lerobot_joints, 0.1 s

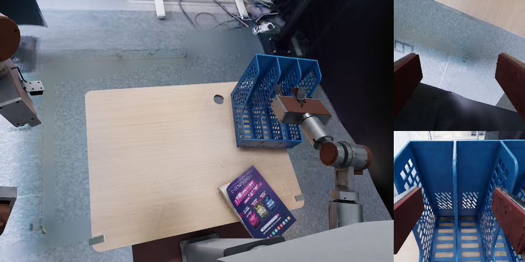R joints 85 -113 -84 -112 -17 39 -5, 493 -278 279, 89 -16 -43, -18 -98 -1, 58. L joints -122 -65 114 -112 -43 127 31, 469 468 325, 0 0 -100, -94 -33 0, 61. Camera 134 250 923, 35 -27 -90, -21 -96 20
{"right_j1.pos": 85.2, "right_j2.pos": -112.8, "right_j3.pos": -84.2, "right_j4.pos": -111.9, "right_j5.pos": -17.3, "right_j6.pos": 38.9, "right_j7.pos": -5.4, "right_grip.pos": 69, "left_j1.pos": -122.1, "left_j2.pos": -65.2, "left_j3.pos": 113.8, "left_j4.pos": -112.3, "left_j5.pos": -43.2, "left_j6.pos": 127.5, "left_j7.pos": 31.0, "left_grip.pos": 72}

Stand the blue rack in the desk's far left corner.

{"right_j1.pos": 85.3, "right_j2.pos": -112.1, "right_j3.pos": -84.7, "right_j4.pos": -112.1, "right_j5.pos": -17.8, "right_j6.pos": 39.3, "right_j7.pos": -4.9, "right_grip.pos": 68, "left_j1.pos": -122.1, "left_j2.pos": -65.2, "left_j3.pos": 113.8, "left_j4.pos": -112.3, "left_j5.pos": -43.2, "left_j6.pos": 127.5, "left_j7.pos": 31.0, "left_grip.pos": 72}
